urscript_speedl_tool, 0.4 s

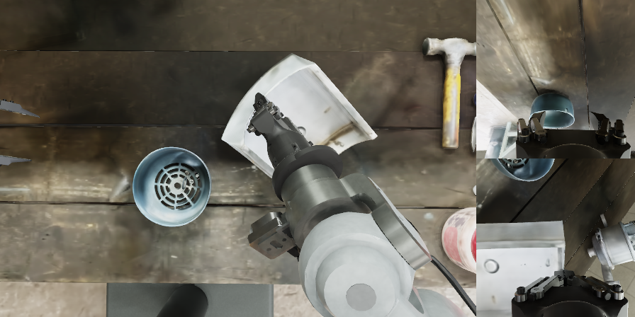R 8 590 113, -25 74 63, -61 -62 49, 2. L -355 650 62, 72 69 -13, 18 0 98, 71. Camera 804, -4 100 4, 100 4 0

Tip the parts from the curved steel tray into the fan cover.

speedl(in_tool([-0.099, -0.135, 0.180, 1.08, -0.36, 0.35]), a=5) # right
rq_move(255) # right
speedl(in_tool([0.000, 0.000, 0.000, 0.00, 0.00, 0.00]), a=5) # left
rq_move(54) # left
